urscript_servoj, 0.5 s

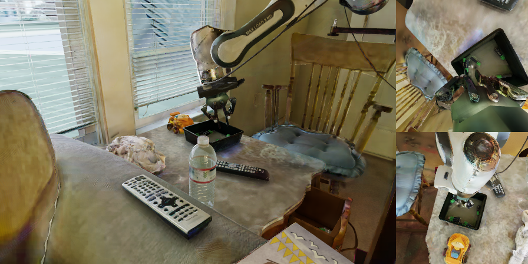R joints -29 74 40 -69 -55 111 75, 661 -64 74, -24 -15 -96, 76 58 -28, 28. Camera 222 786 449, 50 -77 -40, -83 -55 2
servoj([-0.5026, 1.2997, 0.6932, -1.2130, -0.9592, 1.9412, 1.3161])
rq_move(174)

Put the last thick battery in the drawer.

servoj([-0.4908, 1.3488, 0.6819, -1.1689, -0.9476, 1.9127, 1.2980])
rq_move(173)
